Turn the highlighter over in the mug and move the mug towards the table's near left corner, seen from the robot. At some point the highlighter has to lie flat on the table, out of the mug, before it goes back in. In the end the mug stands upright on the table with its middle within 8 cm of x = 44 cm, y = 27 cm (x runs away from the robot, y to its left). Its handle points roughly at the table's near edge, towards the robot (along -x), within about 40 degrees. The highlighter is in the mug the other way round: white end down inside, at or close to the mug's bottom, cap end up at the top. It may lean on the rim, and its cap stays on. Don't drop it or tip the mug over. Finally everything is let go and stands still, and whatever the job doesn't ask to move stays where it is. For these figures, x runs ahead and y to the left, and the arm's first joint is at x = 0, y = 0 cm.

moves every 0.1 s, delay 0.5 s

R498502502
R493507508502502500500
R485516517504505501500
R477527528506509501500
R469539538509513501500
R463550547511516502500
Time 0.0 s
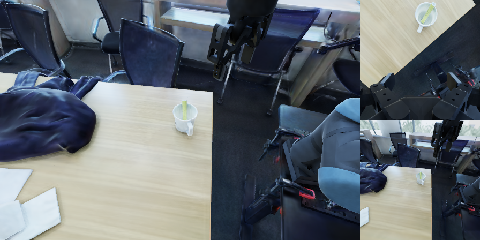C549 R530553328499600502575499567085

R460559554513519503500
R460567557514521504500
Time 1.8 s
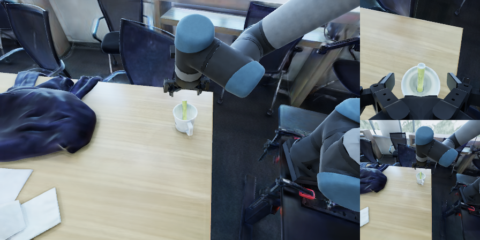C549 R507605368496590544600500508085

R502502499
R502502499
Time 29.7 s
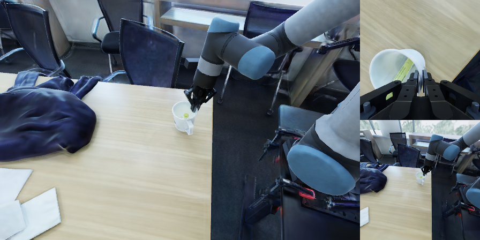C549 R517619364479597490588523541006

hold
hold
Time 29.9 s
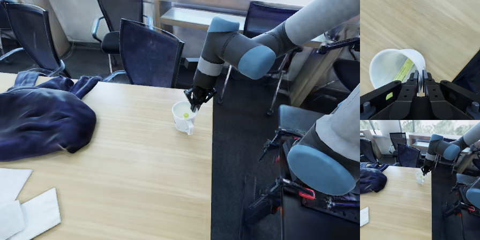C549 R517618364479597490588523541006

hold
hold
R496501495499498500494
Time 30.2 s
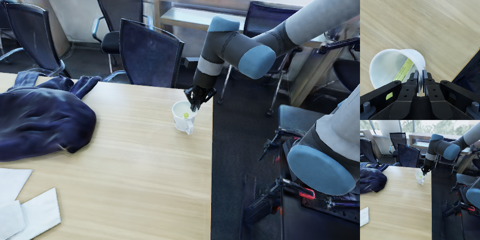C549 R516618364479597491588523541006

R486501482500492500494
R473502462500483499494
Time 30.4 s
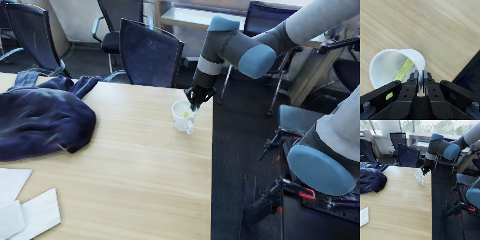C549 R516618364479597491588523541006

R458504436500472499494
R447505408500462499494
R442507381500454499494
R455507400499462500494
R459508384499458500494
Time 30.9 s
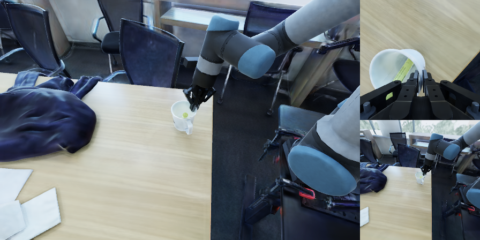C549 R514618362479597490587523544006

R466509371499456500494
R476508395500464500494
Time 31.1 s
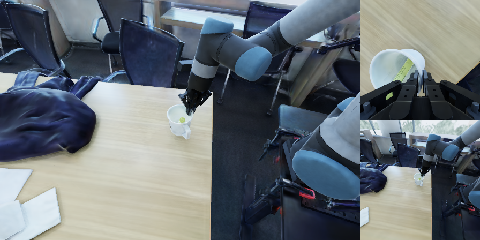C549 R509618354481597488581523554006

R482509381500461499494
R490510376500460499494
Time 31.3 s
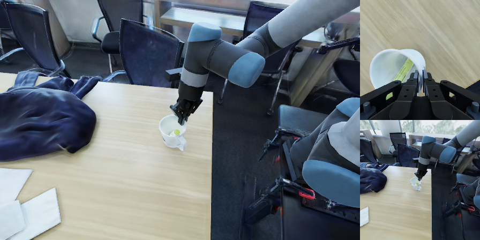C549 R501618340483597484569523569006

R497510372500460499494
R501509400500469499494
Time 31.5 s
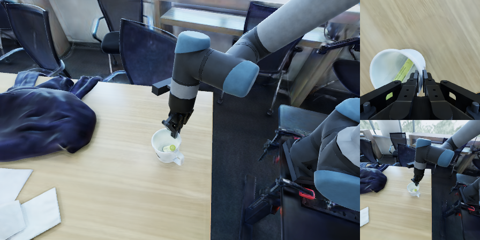C549 R497619327486597482557523579006

R506508412500473499494
R507507435500480500494
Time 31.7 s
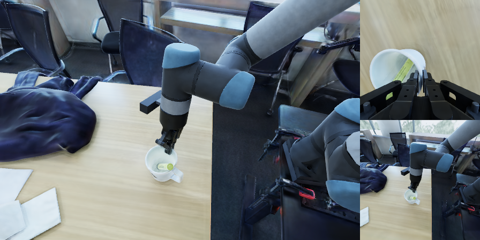C549 R493620313489597480543523587006

R506505456500486500494
R505504473500491500494
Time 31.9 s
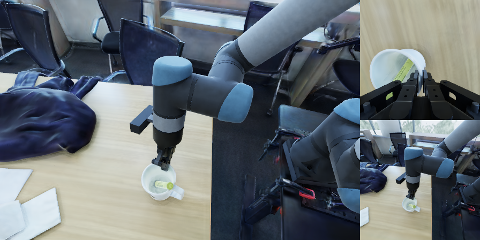C549 R492621298493597478528523593006

R503503486500495500494
R502503494
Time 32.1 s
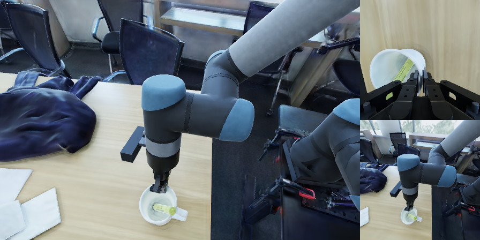C549 R492621285496597478515523596006

R501503497
R501503499
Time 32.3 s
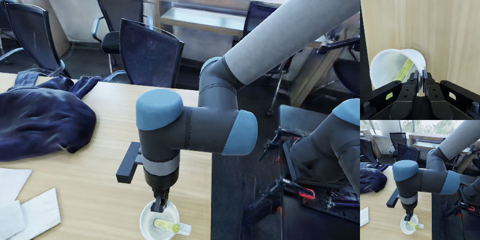C549 R493622278498597477508523597006

R501502500
R500502500
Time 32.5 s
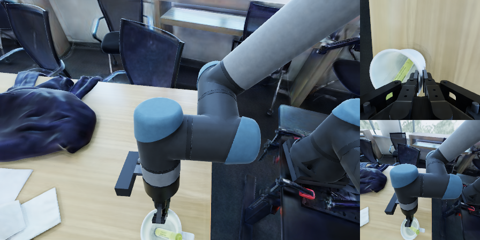C549 R493622275498597477504523597006

hold
hold
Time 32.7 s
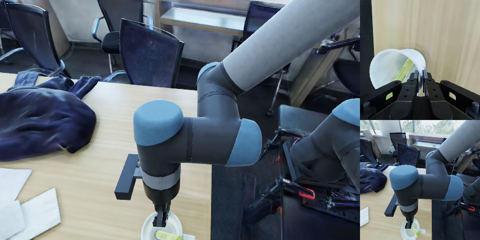C549 R494622275498597477504523597006

hold
hold
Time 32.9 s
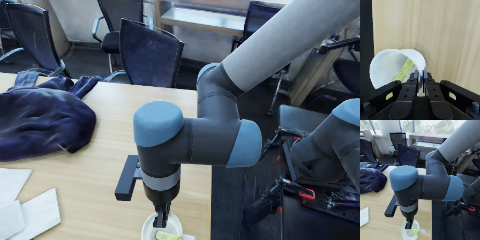C549 R494623274499597477503523597006

hold
R500502500
R500505500
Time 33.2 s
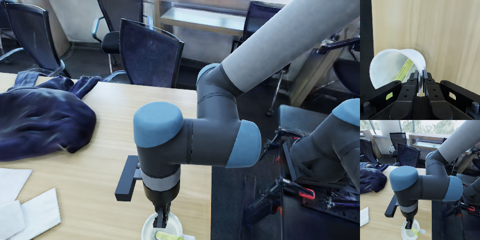C549 R494623274499597477503523597006

R500506500
R501506500
R501505500500500499526
R501503500500500499526
R501502500500500499526
R500501500500500500526
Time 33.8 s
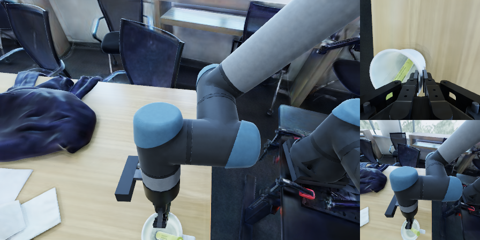C549 R493624274499597477503523597006

R500500500500500500521
R500500500500500500506
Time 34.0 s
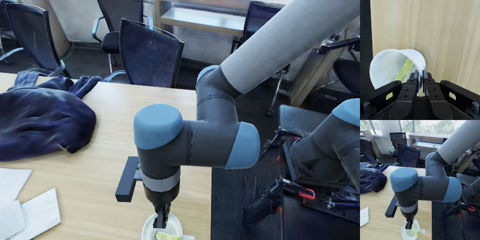C549 R493624274499597477503523597006

hold
hold
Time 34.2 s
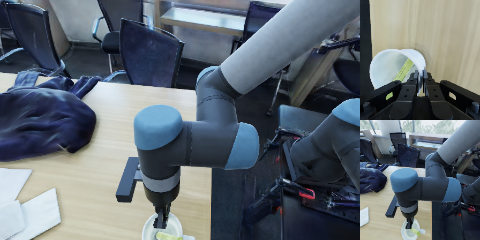C549 R494625274499597477503523597011

hold
hold
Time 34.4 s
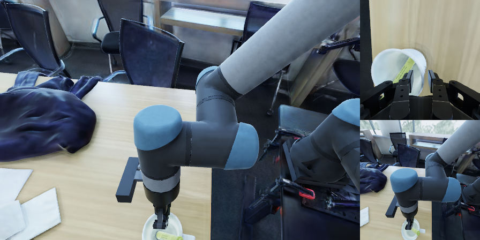C549 R494625274499597477503523597032

hold
hold
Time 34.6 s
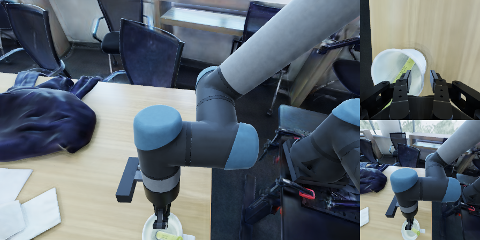C549 R494625274499597477503523597031

hold
R500491503
R500481505
R500468508500500500540
R500458510500500500540
R500456510500500501540
R500458510500500501540
R499465508500500501540
R499472506500501501531
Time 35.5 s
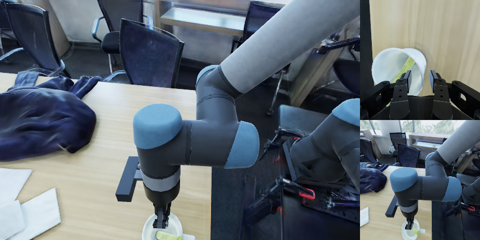C549 R494623275500597477503523597031

R499480504500501501517
R499486503500500500513
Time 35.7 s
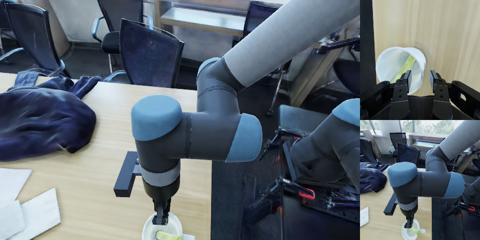C549 R494618276500597477504523597040

R499491502500500500509
R499494502
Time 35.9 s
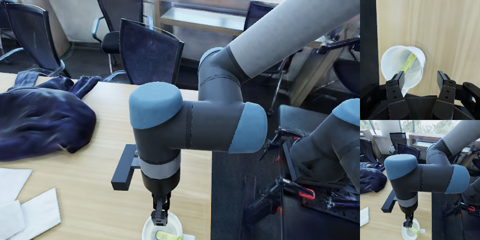C549 R494613277500597477503523597068

R499495501
R499496501
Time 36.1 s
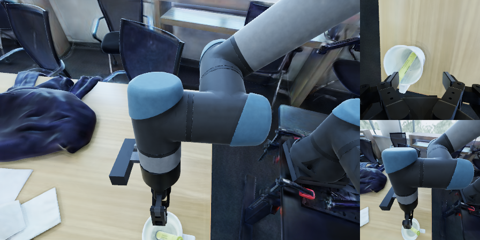C549 R494610278500597477504523597076

R499497501
R499498501
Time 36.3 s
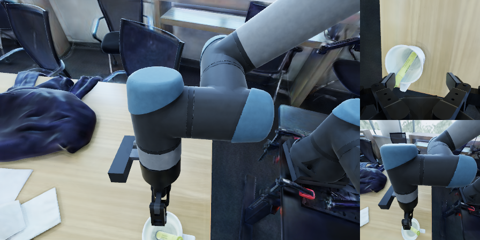C549 R494609278500597477504523597085

hold
hold
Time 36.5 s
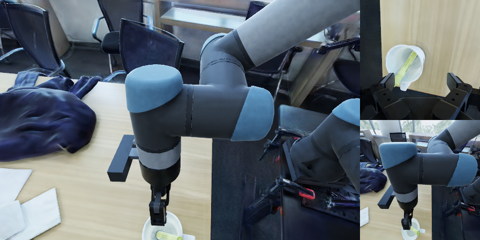C549 R494609278500597477504523597085

hold
hold
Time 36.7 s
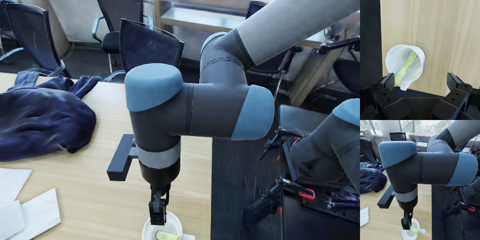C549 R494608278500597477504523597085

hold
hold
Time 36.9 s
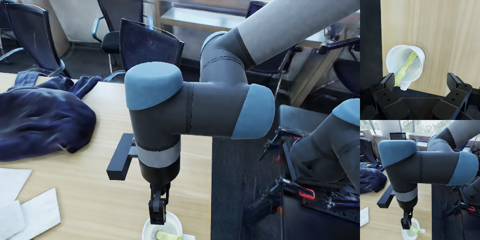C549 R494608278500597477504523597085

hold
hold
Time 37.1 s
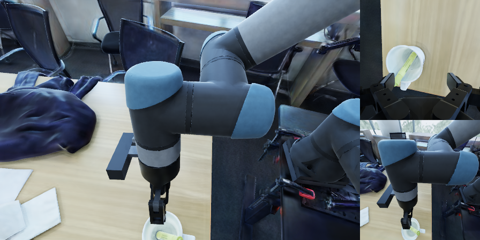C549 R494608278499597477504523597085

hold
hold
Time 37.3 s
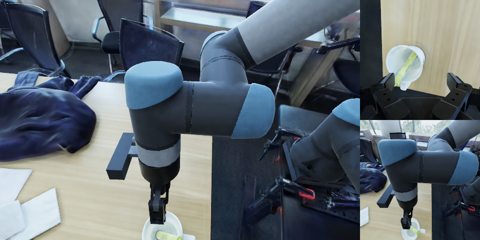C549 R494608278499597477504523597085

hold
hold
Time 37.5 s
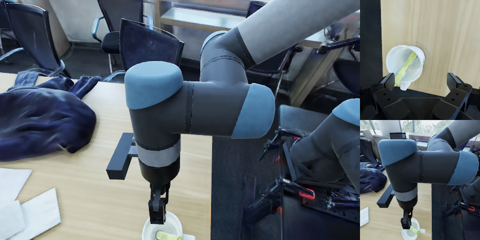C549 R494608278499597477504523597085

hold
hold
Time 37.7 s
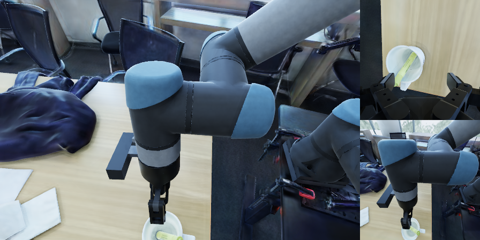C549 R494608278499597477504523597085

done
